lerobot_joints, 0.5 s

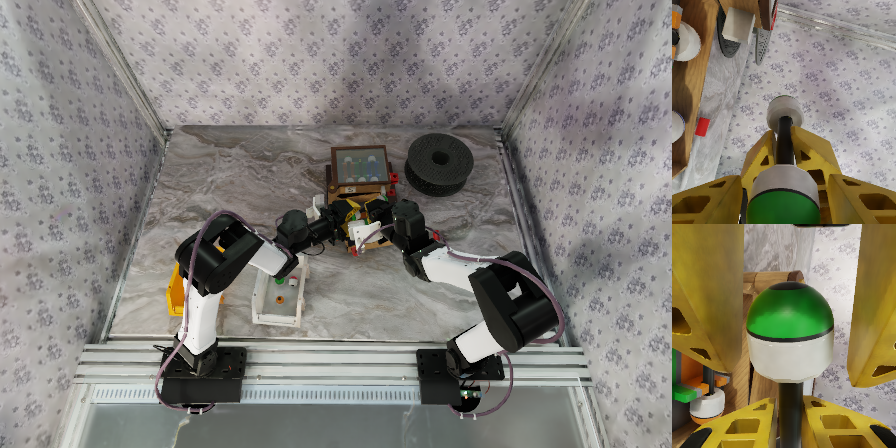R joints 28 88 33 32 -3 -89, 368 -95 132, 78 49 -40, 37 17 92, 10. L joints -41 118 44 71 21 -104, 348 -60 133, 49 -87 -6, 24 8 97, 40. Camera -138 -15 952, 49 1 -87, 1 -100 0
{"right_j1.pos": 28.2, "right_j2.pos": 88.4, "right_j3.pos": 33.4, "right_j4.pos": 31.6, "right_j5.pos": -3.4, "right_j6.pos": -88.8, "right_grip.pos": 11, "left_j1.pos": -41.1, "left_j2.pos": 117.8, "left_j3.pos": 44.3, "left_j4.pos": 70.8, "left_j5.pos": 21.1, "left_j6.pos": -103.7, "left_grip.pos": 43}

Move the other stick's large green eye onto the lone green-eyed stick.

{"right_j1.pos": 28.0, "right_j2.pos": 88.4, "right_j3.pos": 33.4, "right_j4.pos": 31.6, "right_j5.pos": -3.4, "right_j6.pos": -88.8, "right_grip.pos": 0, "left_j1.pos": -39.3, "left_j2.pos": 113.6, "left_j3.pos": 37.6, "left_j4.pos": 76.5, "left_j5.pos": 24.0, "left_j6.pos": -103.5, "left_grip.pos": 43}
